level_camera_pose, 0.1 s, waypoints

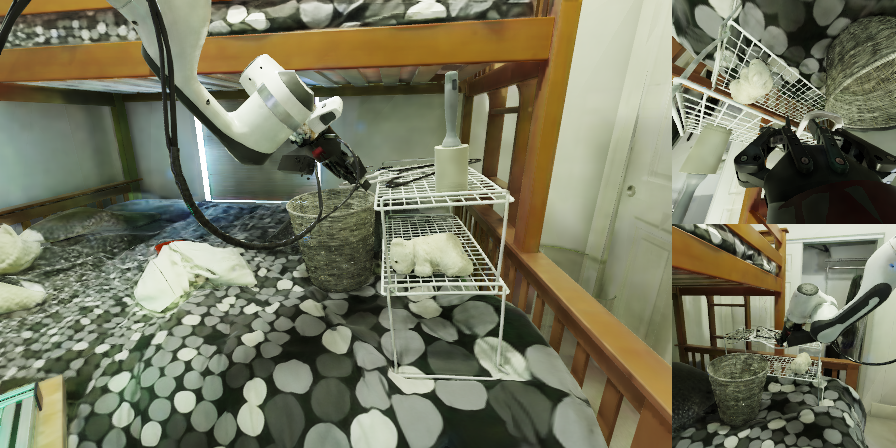R 58 155 794, 63 73 27, -48 10 87, 37. Camera 507, 0 30 95, 100 1 0
R514539448563573527452510587037

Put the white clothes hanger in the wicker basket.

R516540452563572528451510587000
